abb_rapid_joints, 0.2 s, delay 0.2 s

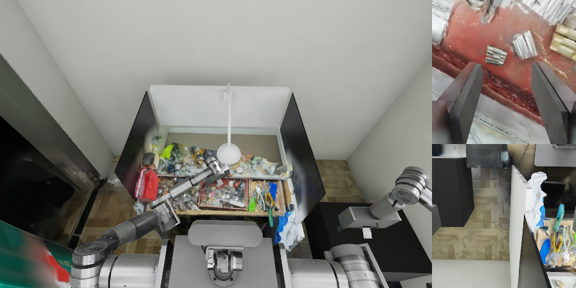R joints 83 27 -48 -120 130 101 -135, 183 -492 311, 2 0 -100, -1 100 0, 80. L joints -129 -108 147 -67 -17 90 93, 560 18 -12, 21 -14 -97, -43 87 -22, 29. Camera -96 13 1143, 63 2 -77, 3 -100 0
T_ROB_R: MoveAbsJ [82.9,27.1,-48.4,-119.7,129.6,101.3,-135.1], vmax, fine, tool0;
T_ROB_R: g_MoveTo 80.0;
T_ROB_L: MoveAbsJ [-129.4,-108.3,146.5,-66.9,-17.4,89.8,92.7], vmax, fine, tool0;
T_ROB_L: g_MoveTo 29.1;

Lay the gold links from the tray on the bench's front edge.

T_ROB_R: MoveAbsJ [83.0,26.8,-48.5,-120.1,129.4,101.2,-134.9], vmax, fine, tool0;
T_ROB_R: g_MoveTo 79.2;
T_ROB_L: MoveAbsJ [-127.3,-112.3,142.7,-66.8,-9.6,98.1,56.4], vmax, fine, tool0;
T_ROB_L: g_MoveTo 1.8;
